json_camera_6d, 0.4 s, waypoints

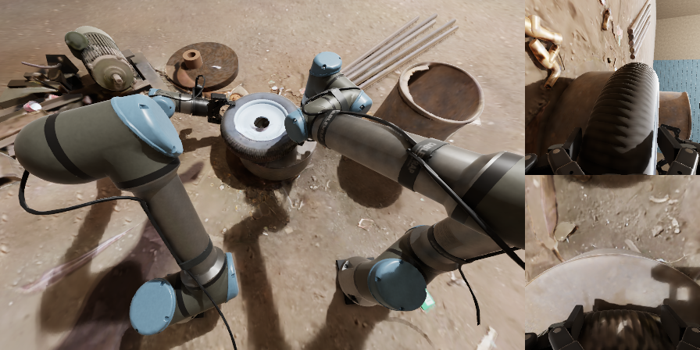R 165 -157 774, 1 44 90, -36 84 -41, 88. L -128 -279 845, 93 2 37, 34 -47 -81, 88. Camera 772, -1 -44 -90
{"right": {"position": [0.165, -0.157, 0.774], "rotation": [0.934, 0.317, -0.164, -0.357, 0.838, -0.413], "gripper": 0.088}, "left": {"position": [-0.128, -0.279, 0.845], "rotation": [-0.161, -0.881, 0.445, 0.337, -0.473, -0.814], "gripper": 0.088}}

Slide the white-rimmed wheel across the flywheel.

{"right": {"position": [0.165, -0.157, 0.774], "rotation": [0.934, 0.317, -0.164, -0.357, 0.838, -0.413], "gripper": 0.088}, "left": {"position": [-0.123, -0.276, 0.846], "rotation": [-0.161, -0.881, 0.445, 0.336, -0.473, -0.815], "gripper": 0.088}}
